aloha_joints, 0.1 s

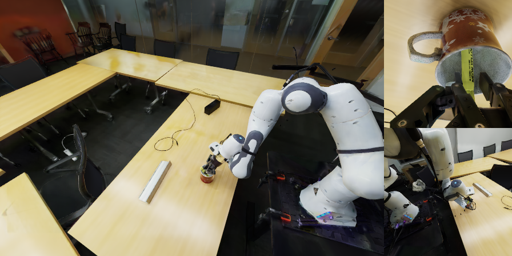R joints -34 49 17 -132 -9 201 -31, 564 -84 92, 44 11 -89, -24 97 0, 30. Camera 494 433 978, 21 -68 -70, -96 -28 -1
[-0.585, 0.851, 0.305, -2.309, -0.160, 3.506, -0.541, 0.34]

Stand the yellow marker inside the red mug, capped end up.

[-0.597, 0.828, 0.311, -2.330, -0.165, 3.503, -0.538, 0.33]
